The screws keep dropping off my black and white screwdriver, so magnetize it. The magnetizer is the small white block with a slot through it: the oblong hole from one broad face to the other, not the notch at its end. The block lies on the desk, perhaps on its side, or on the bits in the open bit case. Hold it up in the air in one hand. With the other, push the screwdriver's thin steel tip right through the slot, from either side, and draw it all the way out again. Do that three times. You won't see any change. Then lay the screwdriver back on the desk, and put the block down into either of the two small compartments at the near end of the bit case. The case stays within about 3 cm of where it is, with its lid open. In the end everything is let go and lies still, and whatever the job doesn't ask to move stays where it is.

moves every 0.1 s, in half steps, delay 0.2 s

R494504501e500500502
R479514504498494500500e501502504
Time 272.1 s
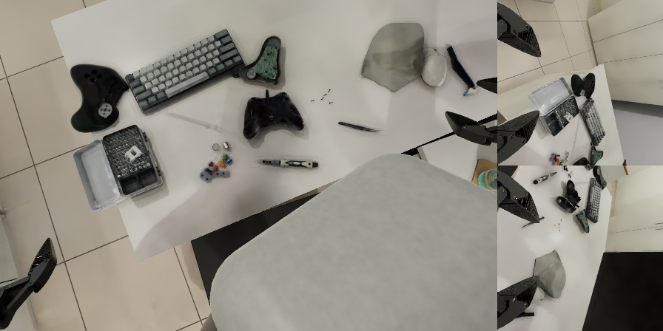C581 R606661310444557560574502567093e610642196 L398662242503559580600501495092e466642149

R456530505495488497500e502504509
R435544507493482494500e504506513
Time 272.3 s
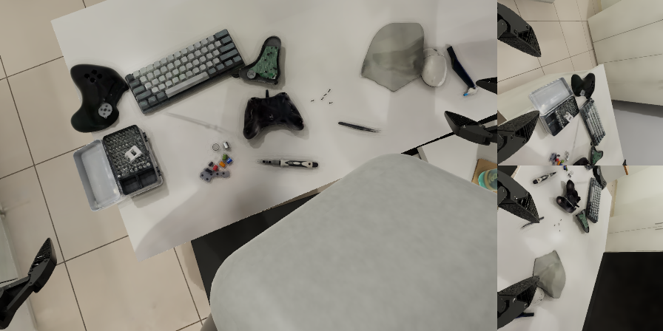C581 R605661310444557560574502567093e610642196 L398662242503559580600501495092e466642149

R413552507493478494500e501508516
R396558501493474494500e499508516
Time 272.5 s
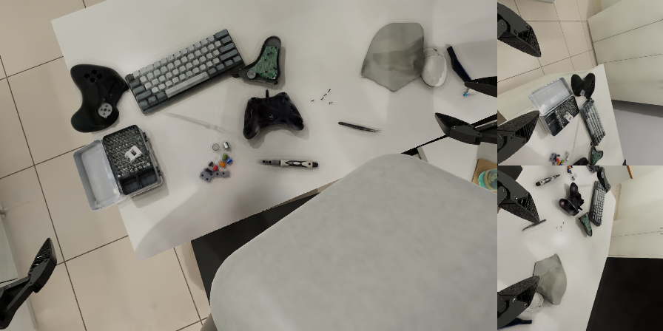C581 R601665310442560556571503571093e611642197 L398662242503559580600501495092e466642149

R379564492493470493500e498508518
R369566482493466493500e500508518
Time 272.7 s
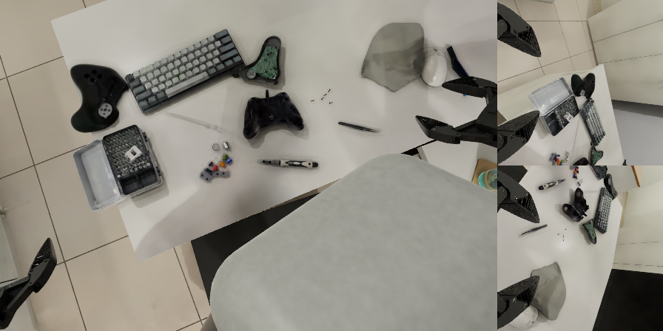C581 R592671311440563549565503576093e611643199 L398662242503559580600501495092e466642149

R363564470493464493500e500508520
R364562458496462491500e498508520
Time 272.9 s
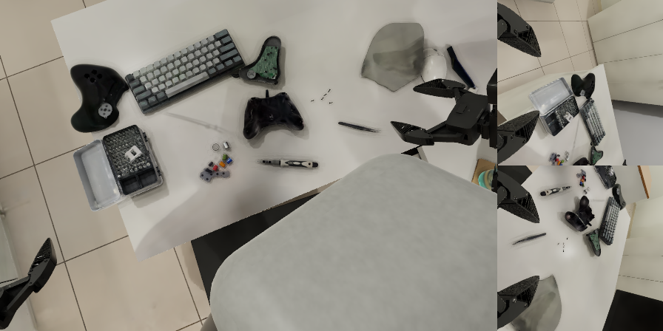C581 R580678310437566541557503582093e611644200 L398662242503559580600501495092e466642149

R364558446496460489500e499508516
R372552437498462489500e499506516
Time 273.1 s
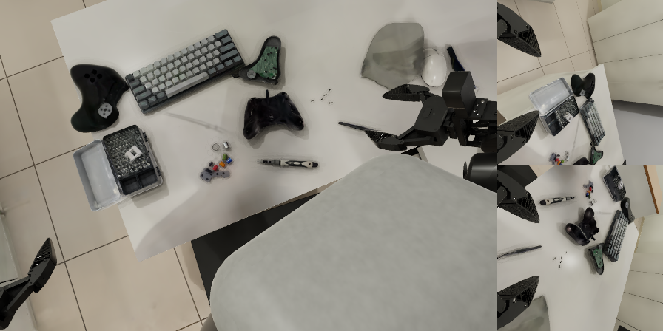C581 R570683307435568534549503587093e611644202 L398662242503559580600501495092e466642149

R381542433500464492500e500506512
R394536428499466494500e498504510
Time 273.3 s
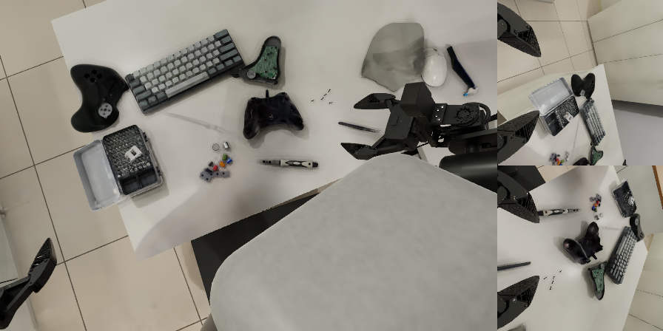C581 R557690302435572524536502593093e611645203 L398662242503559580600501495092e466642149

R411528433501470494500e498504508
R430522443503474496500e501502506
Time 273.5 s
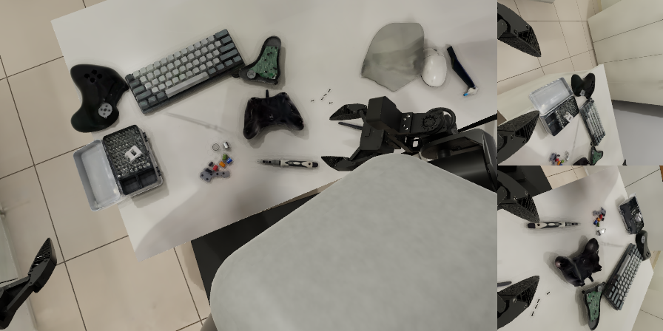C581 R545694295435574515524502597093e611645204 L398662242503559580600501495092e466642149

R448516455502480498500e501502506
R471510474500490498500e499502504
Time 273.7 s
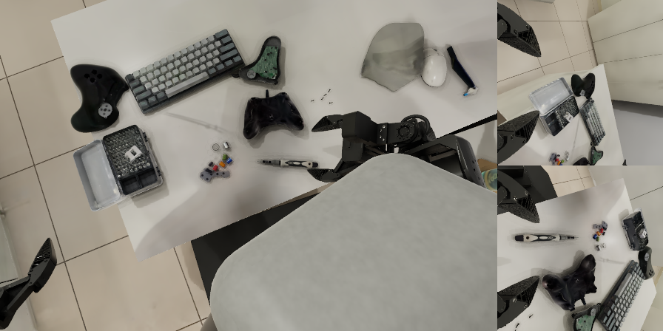C581 R535698286435576507511501599093e611646205 L398662242503559580600501495092e466642149

R487502491e499502504
R495498503
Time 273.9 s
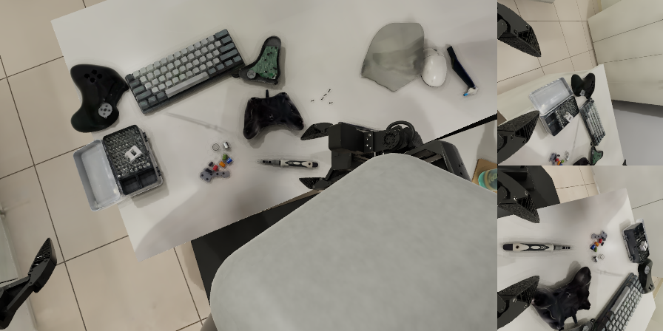C581 R530700282436577503506500600093e611646205 L398662242503559580600501495092e466642149

R499498506
R499498504
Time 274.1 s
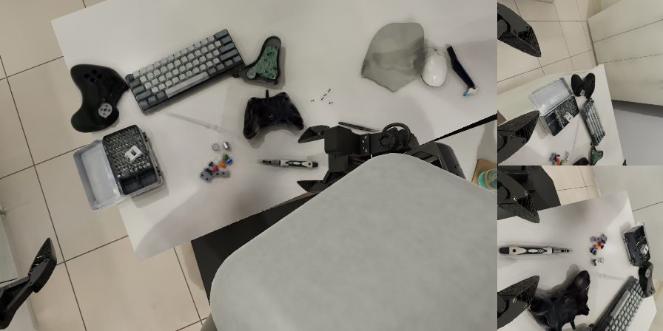C581 R529700281436577503505501600093e611646205 L398662242503559580600501495092e466642149

R499498504
R499498504
R499498504
L504506511502504498500e496504507
L518522544507516495500e485514524
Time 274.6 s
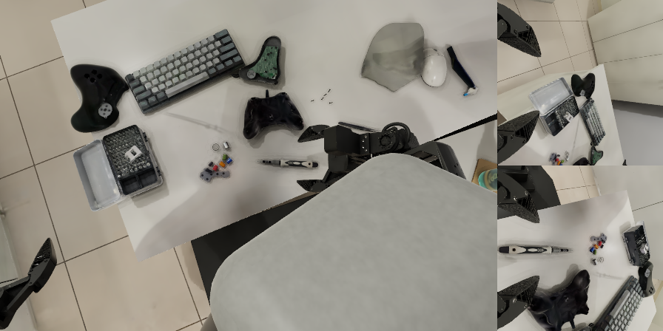C581 R529700281436577503505500600093e611646205 L398662242503559580600501495092e466642149

L540540586510532492500e470528547
L566556619512544490500e459534569
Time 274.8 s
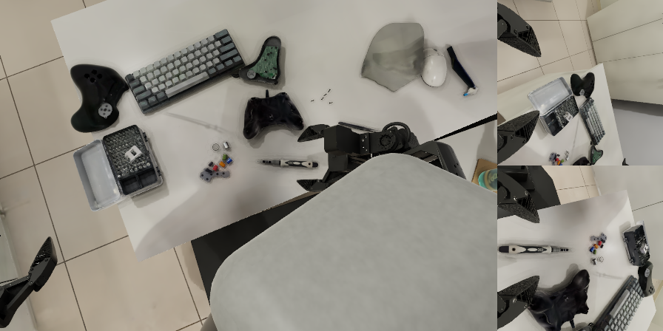C581 R529700282436577503505500600093e611646206 L399663244506558581600501492092e465643150

L590564639514554491500e455536583
L609570636510562492500e451530590
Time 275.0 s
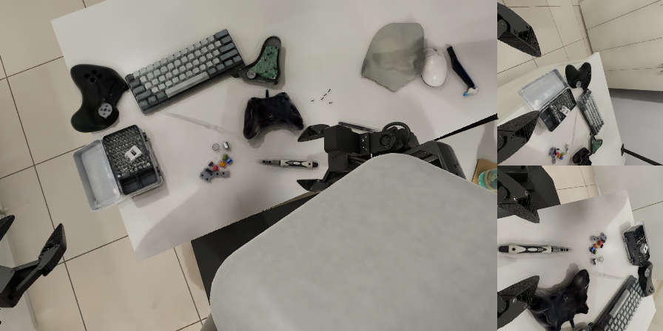C581 R529700282436577503505500600093e611646206 L403667253517555582598499479092e462646155

L617568619507562497500e451522590
L610560594504558501500e459514582
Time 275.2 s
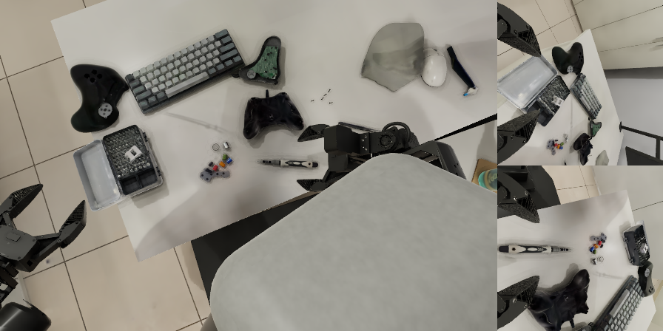C581 R529700282436577503505500600093e611646206 L413674267535551579592498460092e457649164

L590548561500546502500e469508565
L554530535500528502500e480502541
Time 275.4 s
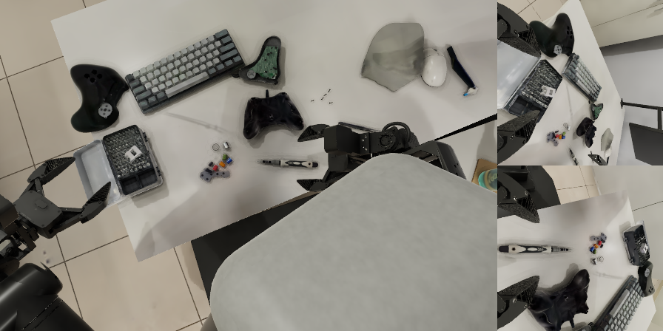C581 R529700282436577503505500600093e611646206 L424680278551549570581500441092e453651172

L524512515500512500500e491500516
L505504503
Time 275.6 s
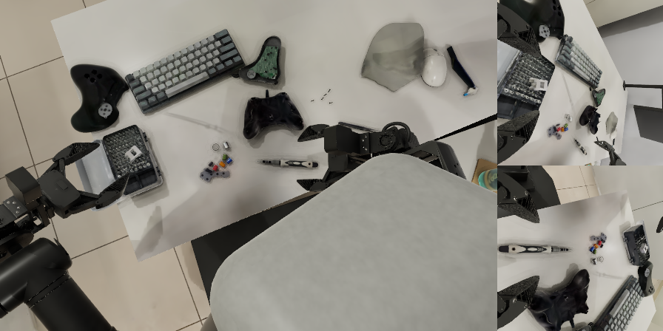C581 R529700282436577503505500600093e611646206 L432685283560550562572500430092e450652178

hold
hold
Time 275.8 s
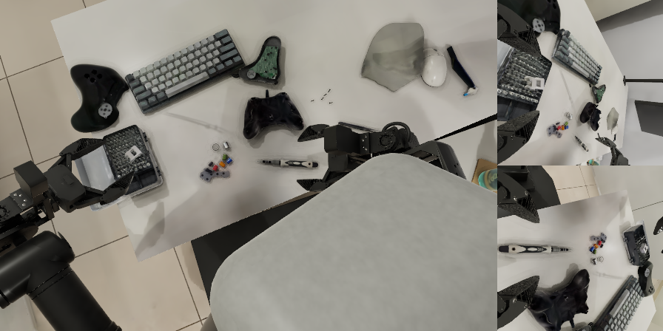C581 R529700282436577503505500600093e611646206 L434686285562550560570500428092e449652179

hold
R500506500500500500460 L502506500500502500460
R502512500500500500460 L504512503500502500460
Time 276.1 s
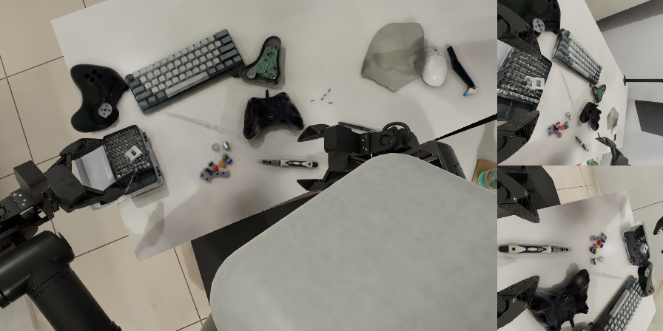C581 R529700282436577503505500600093e611646206 L434686285562550560569500428092e449652179

R502516498500502500460 L503514505500502500460e476488487
R503510496500502500460e521494508 L501508504500500500470e471486482
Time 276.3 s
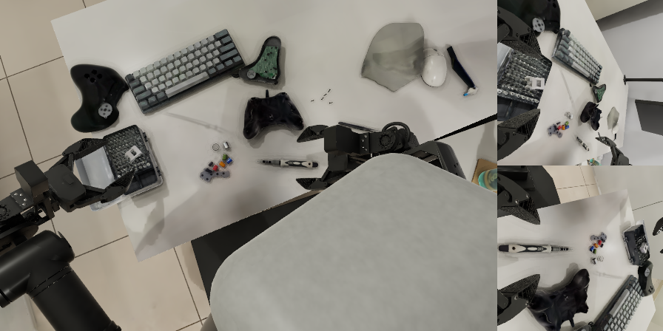C581 R529700282436577503505500600088e611646206 L434686285563550560569500428088e449652179

R504512493498500500476e524492511 L501512496498502502485
R504514489496498499486 L504514499498500500493
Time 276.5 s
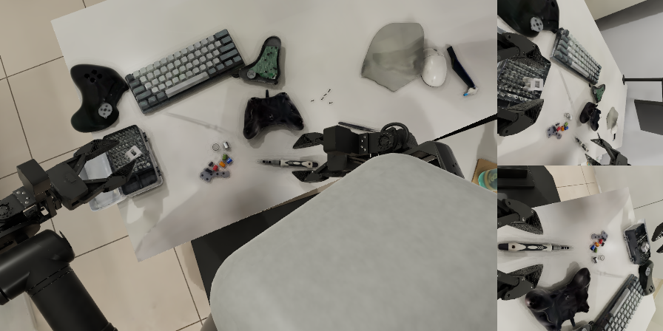C581 R529701283436577505506499600051e612646206 L434687286563549560569501427052e447651179

R502514492496500499495 L502512502
R503512495 L502510502
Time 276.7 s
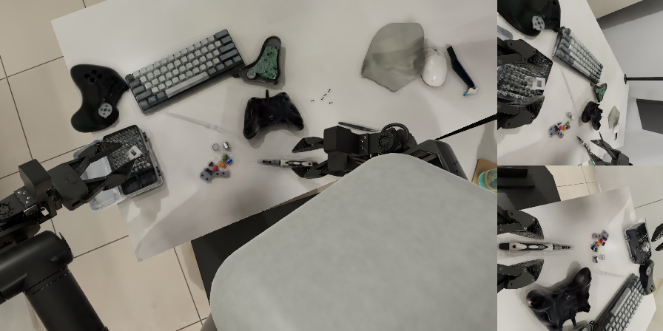C581 R529702283436577505506498600036e614645207 L434688285563550559568500427043e445650178

R501510496 L502508502e487494495
R501510496 L500508502e487494493
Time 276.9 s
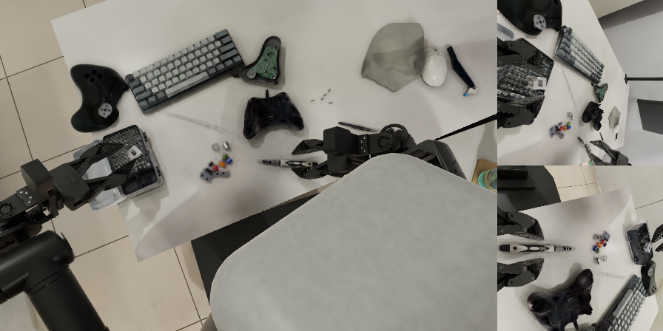C581 R530703282436577504505500600032e614645207 L435689285563550559568500427042e445650178

R501510496e513494505 L498510498
R501510496e515494505 L500510498
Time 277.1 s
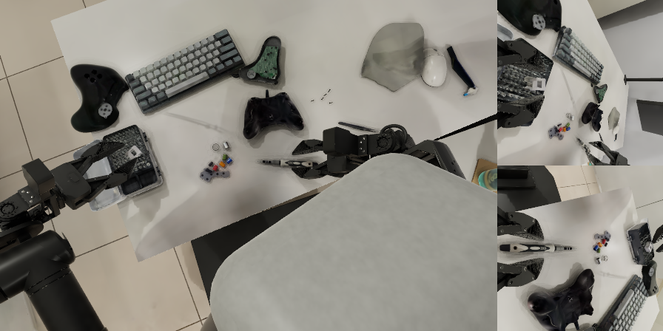C581 R530704282436577504506499600032e614645207 L435690286563549560569500427042e445650177

R503512496 L500508500
R498510498 L500510500
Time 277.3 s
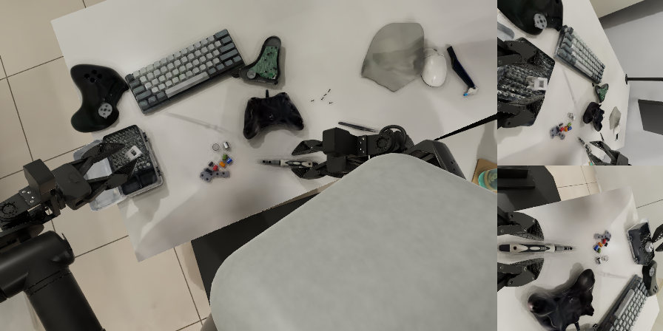C581 R530705282436577504506500600032e615645208 L435691286563550559568500427042e444650177

R498508498 L500508502
R498508498 L500508502
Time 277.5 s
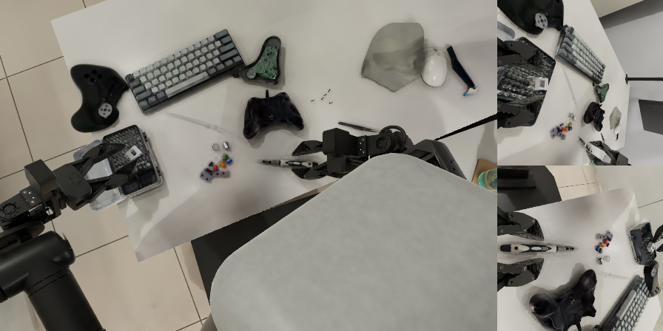C581 R530706282436577504506500600032e615645208 L435691285563550559568500427042e444650177

R498510498 L500508502
R498510498 L500510500
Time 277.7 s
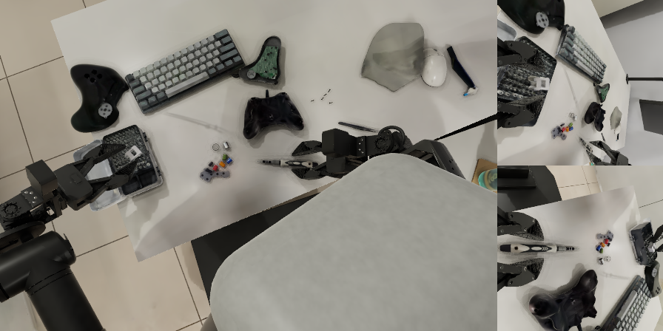C581 R530706282436577504506500600032e615645208 L435692285563550559568500427042e444650177

R498506498 L502506502
R498502498500502502468 L502502502500502500460
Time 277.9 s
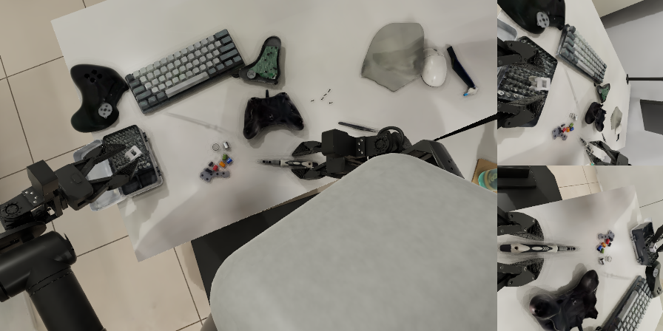C581 R530707282437577504506500600032e615645208 L435693285563550559568500427042e444650177

R498502498500502502468e508496502 L500500502500502500460
R501504494498500500477e510496502 L500500500500500500468
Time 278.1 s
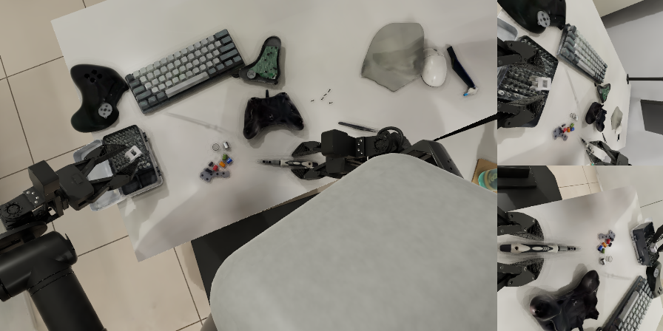C581 R530707282436577504506499600028e615645208 L435693286563550559568500427037e444650177

R504504493498500500486 L500500500500500500477
R503504495498500500486 L500500500500500500477
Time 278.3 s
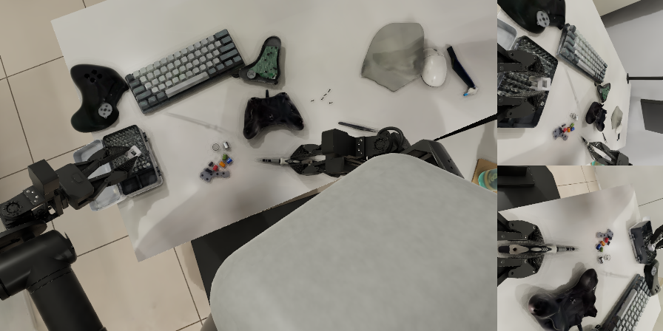C581 R529707283436576505506499600014e616645208 L435694286564550559568500427023e444650178

R503504496498500500486 L500500500500500500477
R501504496
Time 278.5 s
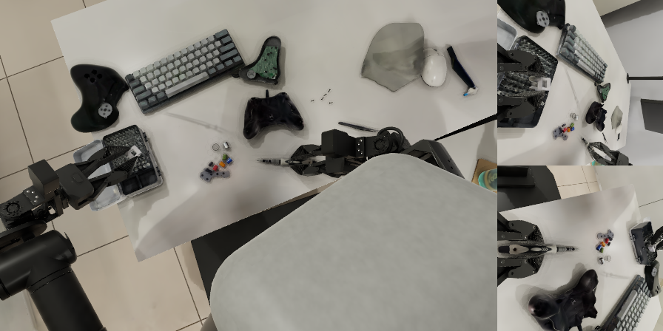C581 R530707282436577504506499600014e616644209 L435693286564550559568500427023e444650178

R503504496
R503504496
R503504496
R503504496
R503504496
R503504496
R502504498
R500488498499498504490 L502484500503502496490
R498472498498498508490 L506466499504504493490
R491452502499494516490 L521444498507506485490
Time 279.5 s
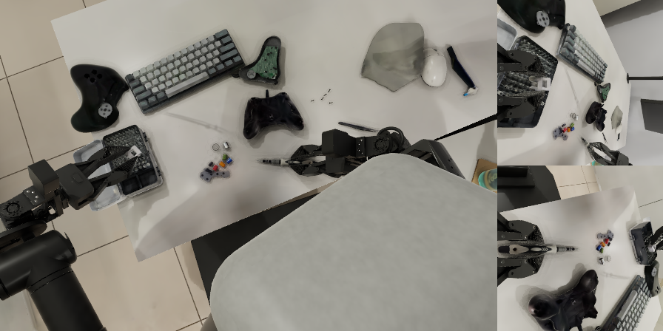C581 R530707282435576504506500600014e616644209 L435693286564549559568499426023e444650178

R482436507499492524490 L537432499510508480490
R479434512498490528490 L558430497511512476490
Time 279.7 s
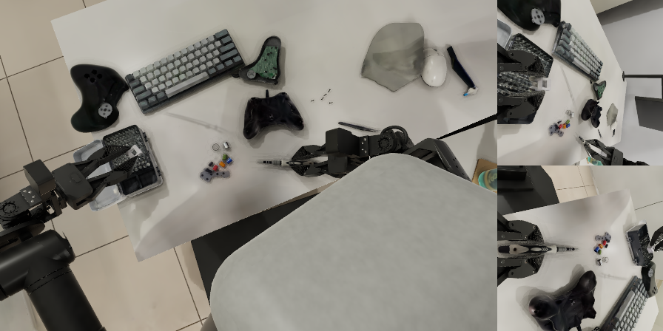C581 R530706281434575502505502600014e617644208 L436691285566547558567498425023e444650178

R475434513498490532490 L573430494512514472490e502498488
R471434521498490532490 L579430493512514470490e501496484
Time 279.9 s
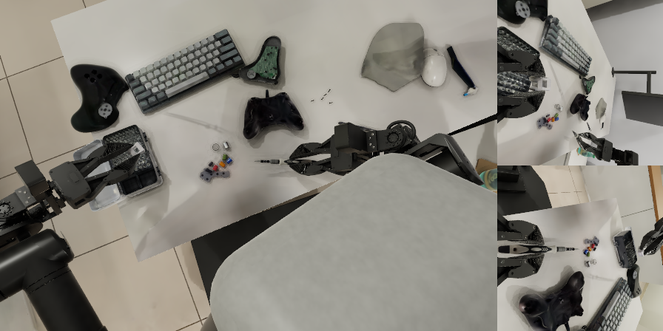C581 R527698281426567497500504600014e617644209 L442682285573537557563495422023e445650178

R469432520498490532490 L582436490510514471490
R467430522500490533490 L583434492512514472490
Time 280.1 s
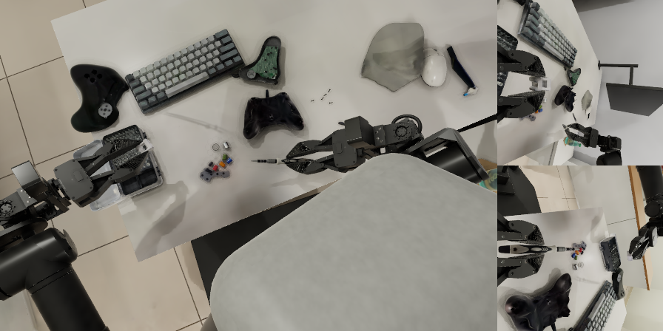C581 R525692281419558493495506600014e616645210 L449673285579526555558492419023e445650177

R469430520500490533490e491514537 L585432493514516470490
R469430520499488535490e490514541 L583432492512516470490e506500491
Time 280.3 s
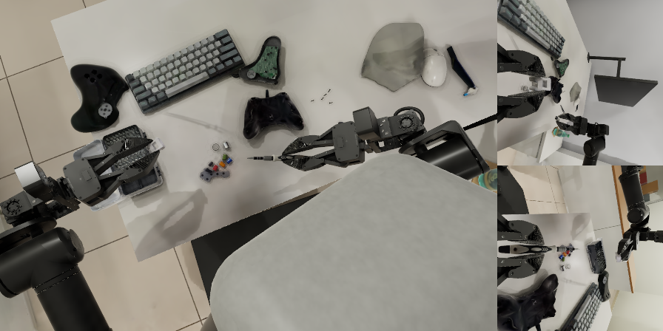C581 R521685281413548488490507599014e615646212 L457667284584515552553490416023e447651176

R470432516500488533490 L583430494512514470490e498496487
R468432518498490532490 L584436488512516472490
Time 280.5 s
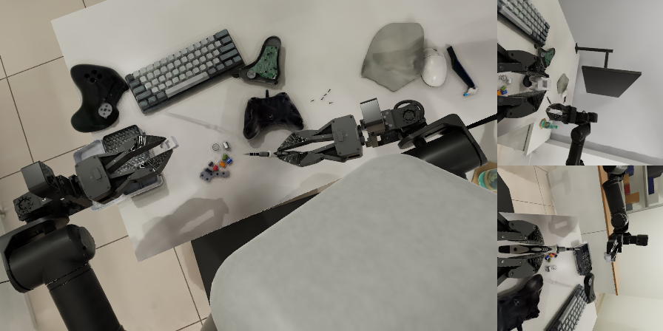C581 R518679282408537484486508599014e614647215 L466659283588503548548488413023e450652176

R466430516497488534490 L586434491512516470490
R469436514500490531490e483512544 L577438493511514474490
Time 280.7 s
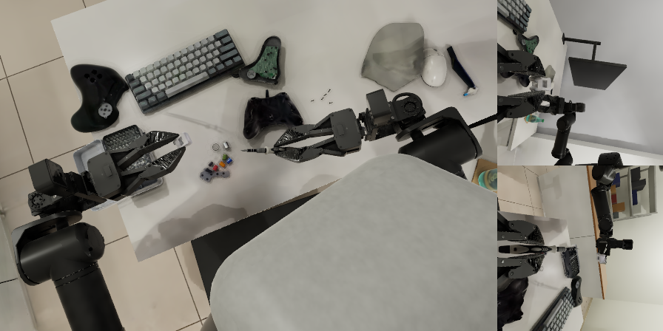C581 R517674283406529480482507598014e612648218 L472653283589494544543488411023e449651176

R471442513501490527490e492506541 L569444493511512476490e504502501
R480456510500492520490 L552456494508510481490e488496498
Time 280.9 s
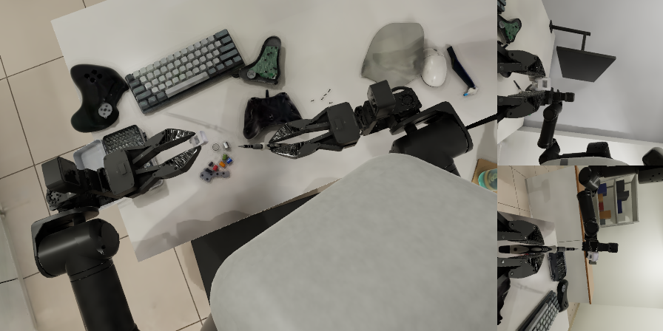C581 R513666284404514475476507597014e609650221 L482645282590480538536487407023e453653176

R482464511501494516490 L542474494504508489490
R488476508502498509490 L521486498503504495490
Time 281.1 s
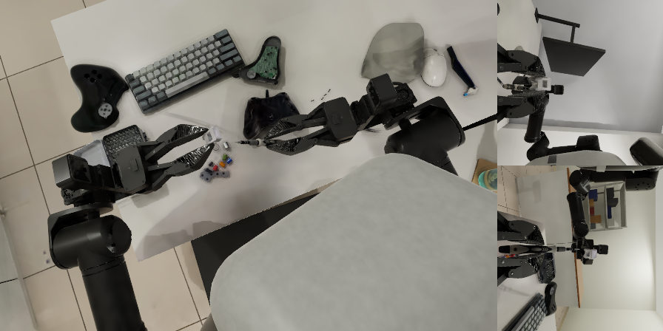C581 R511662284404507473473506596014e609651224 L487640282590472534532488406023e454653177

R493484505e507498514 L508494500
R497488504e510496512
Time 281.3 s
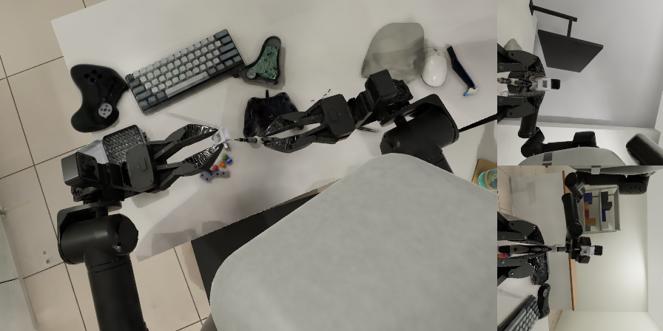C581 R510660285404502471471505595014e607652226 L491637281589468531529488405023e454653177

R498492502
R495490503
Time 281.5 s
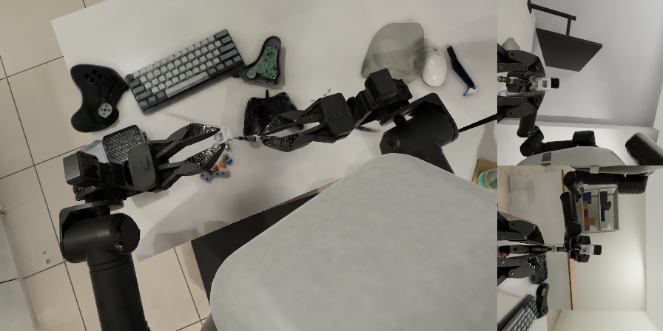C581 R509659285404501471471505596014e607651227 L492637281589467530528488405023e454653177

R495490503
R497492504
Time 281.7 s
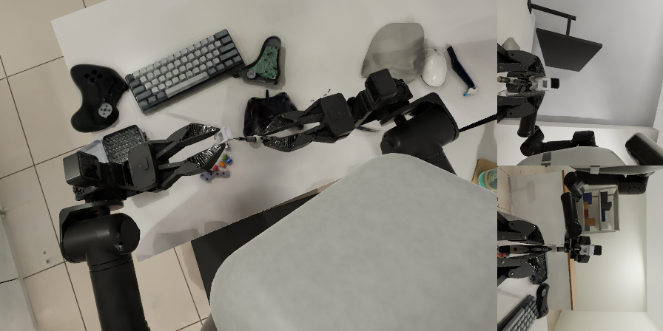C581 R509659285404501471471505595014e608651227 L492637281589467530528488405023e454653177

R498494502
R498496502
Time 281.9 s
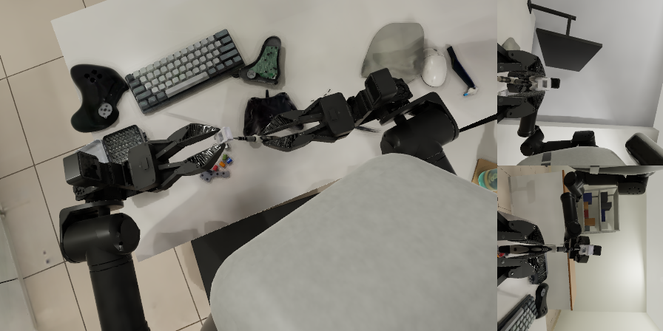C581 R509659285404501471471504595014e608651227 L492637281589467530528488405023e454653177

hold
hold
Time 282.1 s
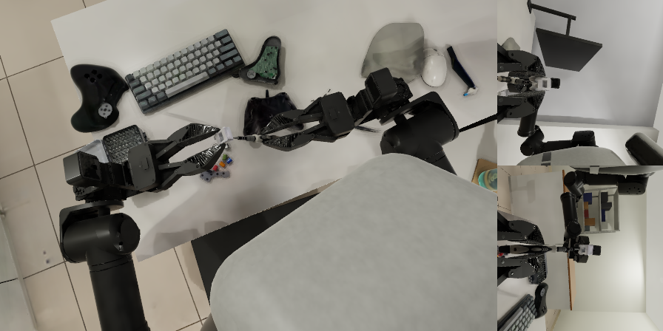C581 R509658285404501471471504596014e608651227 L492637281589467530528489405023e454653177

hold
hold
